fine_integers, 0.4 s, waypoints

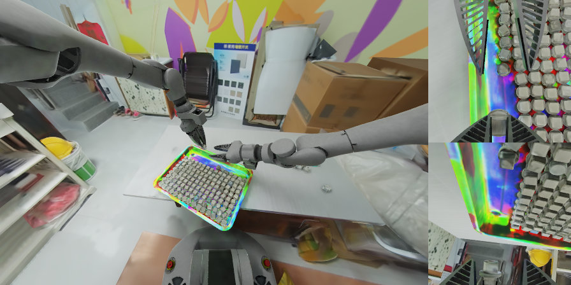R 527 19 161, 52 70 -49, -85 47 -23, 47. L 572 80 177, -3 -32 -95, -81 56 -17, 15. Base. Camera 51 25 646, 75 -1 -66, -1 -100 0
52650,1852,16098,-11935,17447,4058,4667,57234,8017,17725,13336,-26246,4082,1473,0,0,0

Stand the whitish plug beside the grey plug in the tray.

50846,-5138,16073,-14223,17790,3855,4754,57108,6812,17183,13737,-26392,3616,931,0,0,3
